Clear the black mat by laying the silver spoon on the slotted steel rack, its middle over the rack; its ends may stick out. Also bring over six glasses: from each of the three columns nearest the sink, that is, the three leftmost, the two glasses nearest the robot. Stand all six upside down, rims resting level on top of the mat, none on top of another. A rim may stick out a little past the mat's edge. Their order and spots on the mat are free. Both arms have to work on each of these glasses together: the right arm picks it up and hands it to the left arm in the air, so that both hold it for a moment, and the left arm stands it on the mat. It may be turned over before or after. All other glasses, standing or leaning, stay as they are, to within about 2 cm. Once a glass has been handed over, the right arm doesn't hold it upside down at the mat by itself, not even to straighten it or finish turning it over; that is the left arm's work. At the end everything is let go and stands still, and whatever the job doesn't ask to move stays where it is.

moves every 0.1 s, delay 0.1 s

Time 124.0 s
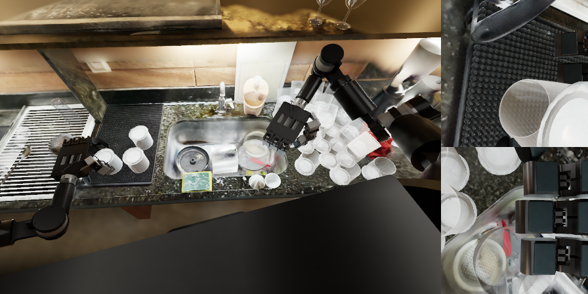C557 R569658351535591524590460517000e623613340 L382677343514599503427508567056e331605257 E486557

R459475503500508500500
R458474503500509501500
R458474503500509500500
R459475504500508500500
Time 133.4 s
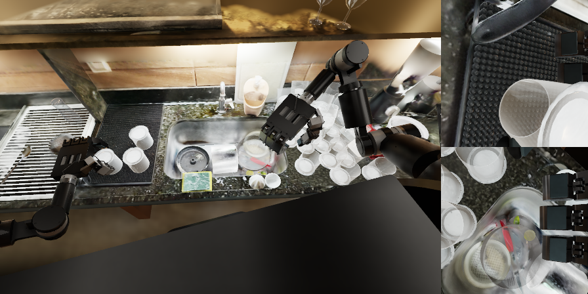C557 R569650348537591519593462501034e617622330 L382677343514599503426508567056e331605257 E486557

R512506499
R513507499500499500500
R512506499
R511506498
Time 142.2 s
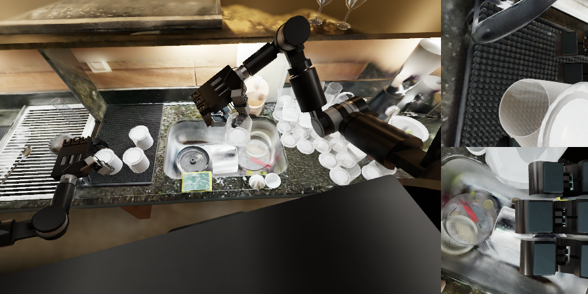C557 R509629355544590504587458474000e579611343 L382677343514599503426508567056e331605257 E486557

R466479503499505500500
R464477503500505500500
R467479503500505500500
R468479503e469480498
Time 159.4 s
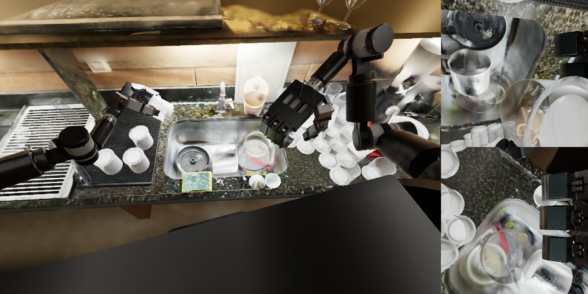C557 R566632342539591516592461498034e614620334 L436640385579560490468555578057e349596287 E486557

R512506497 L491503507500498508500
R513506497500498500500 L490503508500497508500e501500500
R513506498e519497496 L491502508500498509500e502502500
R512505498500498500500e520496496 L491502507500498508500
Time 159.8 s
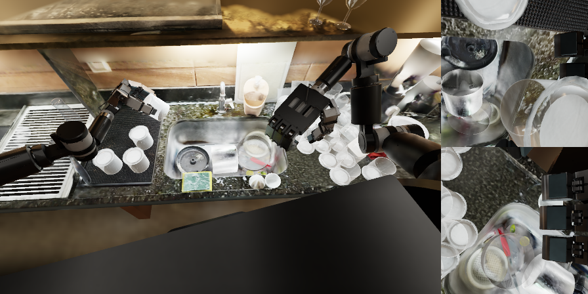C557 R571635341538591517592461500034e618620332 L431641388570571493458549577057e349595288 E486557

R513505498 L492503506500498507500
R513506498500499500500 L491502507500498508500
R513506498501498500500 L491502507499498509500
R512505498 L491502507500498508500
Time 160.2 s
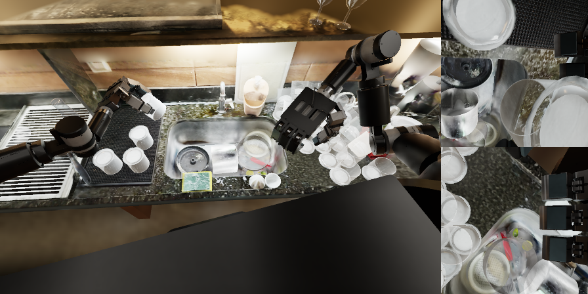C557 R576637341538591518592461502034e625619330 L427643391560580495450543575057e350594289 E486557

R512506498500498500500 L491502507500498508500e504504501
R513506498e517495495 L491503507499497509500e505505501
R513506497500499500500e520494495 L492503507499497508500
R512505497500499500500 L492504507499498508500
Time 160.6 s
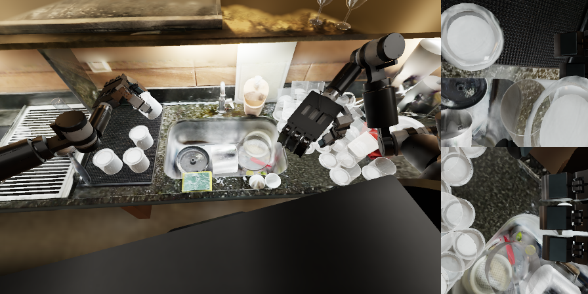C557 R581639340537591520592461505034e630619328 L423644394548587496442536573057e352594290 E486557

R512505498500498500500 L492504507499498508500
R513506498 L492504507499498508500
R513506498500498500500 L492505507499498508500e507506501
R512505498 L493505506499498508500e507508500
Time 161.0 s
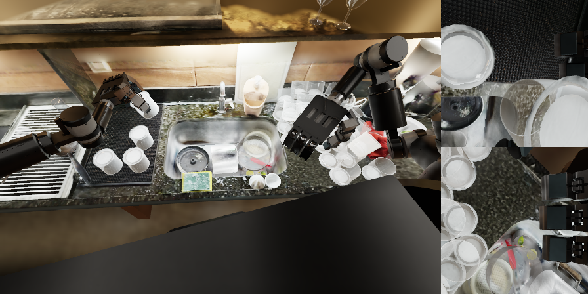C557 R586642339536591521592462507034e635617325 L419646397536593496435528571057e355593292 E486557

R512505497500498500500e517492495 L493506506499498508500
R513506497e518491495 L493507506499498509500
R514506498500499499500 L493508505499498508500
R513506498 L495507505499498508500
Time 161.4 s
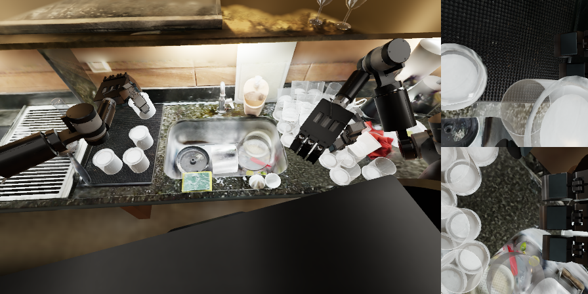C557 R592645338535591522592462510034e640615323 L415650399524597495430521568057e358595293 E486557

R513506498500498500500 L495508505499499506500
R513506498 L496509505e505511497
R513506497500498500500e514491496 L495510504500500502500e505512496
R513506497e515490496 L495512503499499502500
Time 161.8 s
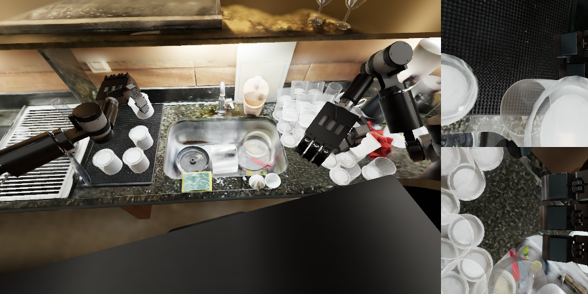C557 R597647337534591524592462512034e644614321 L413653402516599495428516567057e362596294 E486557

R513505498500499499500 L496511503499499502500
R512505498500498500500 L497510503
R512506498 L498511502
R512507498500498499500 L498512502
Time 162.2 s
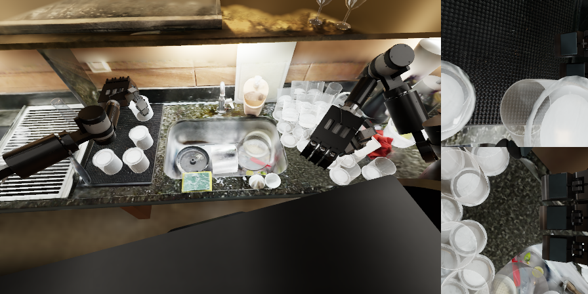C557 R602650336534591525592462514034e649611319 L411658403514599494426514566057e364599293 E486557

R512507497500497499500 L498513502
R512506498e512490497 L498512501
R512507498500498500500e513489497 L499511501
R512507498 L501511500
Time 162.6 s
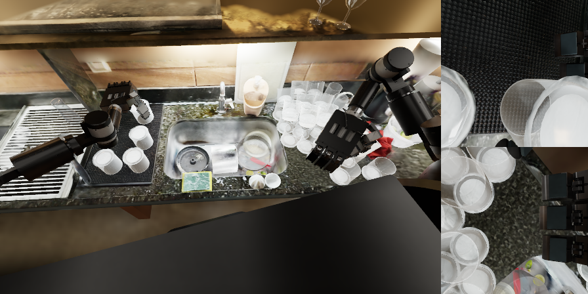C557 R607653335533591526591462518034e652609318 L410664403514599494426515566057e365601293 E486557

R510506498500498500500 L501511500
R509506498 L500510500
R508505499500498500500 L500509500
R508504499 L500508500
